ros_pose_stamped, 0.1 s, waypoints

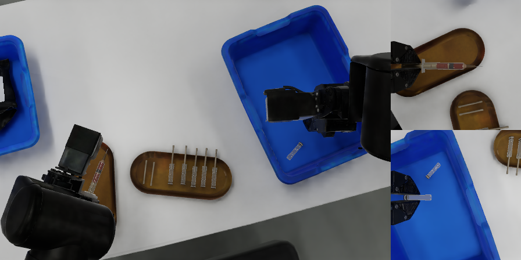R 394 -270 105, 12 3 -99, 97 -21 11, 8. L 350 189 71, 6 -1 -100, -57 -82 -3, 7. Camera 255 -4 1021, 18 -5 -98, -25 -97 0
right_pose: {position: {x: 0.3944, y: -0.2695, z: 0.1050}, orientation: {x: 0.776, y: 0.627, z: 0.057, w: 0.028}}
right_gripper: {position: 0.0078}
left_pose: {position: {x: 0.3499, y: 0.1888, z: 0.0706}, orientation: {x: -0.953, y: 0.301, z: -0.031, w: 0.005}}
left_gripper: {position: 0.0067}

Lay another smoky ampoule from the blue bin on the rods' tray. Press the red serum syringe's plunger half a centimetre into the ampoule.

right_pose: {position: {x: 0.4125, y: -0.2020, z: 0.1248}, orientation: {x: 0.743, y: 0.646, z: 0.147, w: 0.095}}
right_gripper: {position: 0.0000}
left_pose: {position: {x: 0.3803, y: 0.1714, z: 0.1170}, orientation: {x: -0.887, y: 0.459, z: -0.045, w: 0.026}}
left_gripper: {position: 0.0000}
